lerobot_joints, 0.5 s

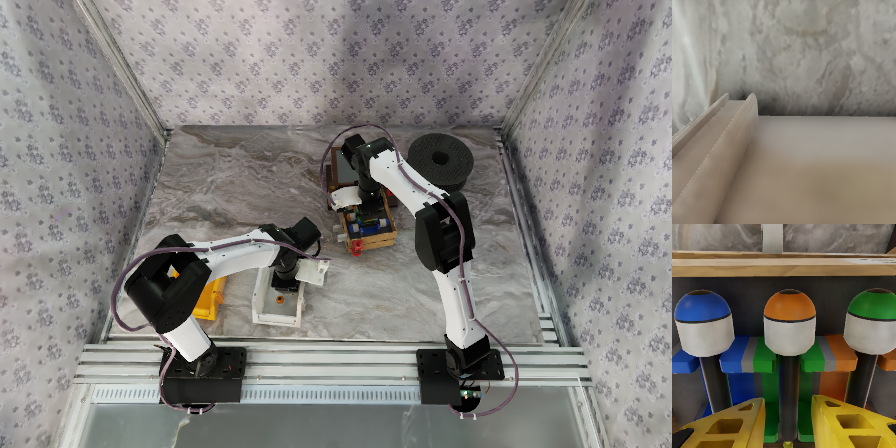R joints 29 129 114 -74 0 -75, 386 -91 88, 1 0 -100, 98 22 1, 22. L joints -46 97 54 -43 -1 52, 211 108 26, 6 -2 -100, -99 10 -6, 35. Camera -138 -15 952, 49 1 -87, 1 -100 0
{"right_j1.pos": 28.8, "right_j2.pos": 129.2, "right_j3.pos": 114.3, "right_j4.pos": -74.5, "right_j5.pos": -0.3, "right_j6.pos": -74.5, "right_grip.pos": 24, "left_j1.pos": -45.6, "left_j2.pos": 97.5, "left_j3.pos": 53.9, "left_j4.pos": -42.6, "left_j5.pos": -0.7, "left_j6.pos": 52.4, "left_grip.pos": 38}

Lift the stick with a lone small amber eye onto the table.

{"right_j1.pos": 28.8, "right_j2.pos": 129.2, "right_j3.pos": 114.5, "right_j4.pos": -74.6, "right_j5.pos": -0.5, "right_j6.pos": -74.3, "right_grip.pos": 25, "left_j1.pos": -45.6, "left_j2.pos": 97.7, "left_j3.pos": 52.2, "left_j4.pos": -40.6, "left_j5.pos": -0.7, "left_j6.pos": 51.3, "left_grip.pos": 39}
